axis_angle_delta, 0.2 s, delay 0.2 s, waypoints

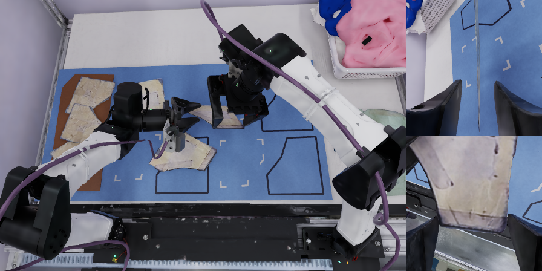R 277 -8 181, 1 35 -94, 19 -92 -34, 79. L 318 82 132, 15 -95 -27, -67 10 -74, 36. Camera 4 6 849, 33 7 -94, 3 -100 -7

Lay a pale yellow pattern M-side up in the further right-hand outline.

right rotation: -0.25 -0.96 0.10 0.8; gripper: 6.9
left position: 0.0 -0.1 0.1; rotation: 0.35 0.58 -0.73 0.4; gripper: 0.0
